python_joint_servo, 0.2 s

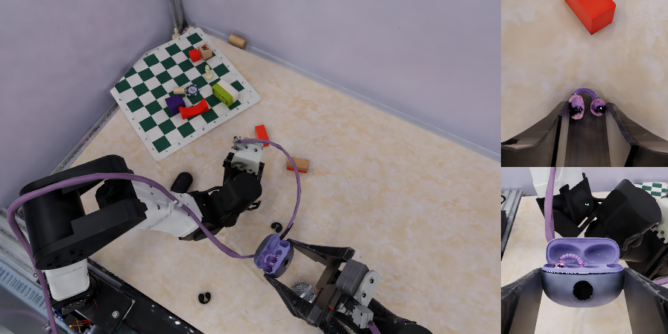R joints 28 83 23 71 -55 8, 230 -22 209, 10 99 11, 99 -10 -1, 65. L joints -34 114 45 37 -40 -22, 417 146 19, 89 17 -42, 18 -98 0, 29. Camera 142 -5 753, 35 19 -92, 49 -87 1
right.servo_j([0.497, 1.446, 0.405, 1.238, -0.956, 0.144])
right.gripper.move(0.065)
left.servo_j([-0.590, 1.985, 0.778, 0.646, -0.692, -0.387])
left.gripper.move(0.029)

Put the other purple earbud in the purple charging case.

right.gripper.move(0.023)
left.servo_j([-0.591, 1.936, 0.790, 0.587, -0.700, -0.393])
left.gripper.move(0.001)
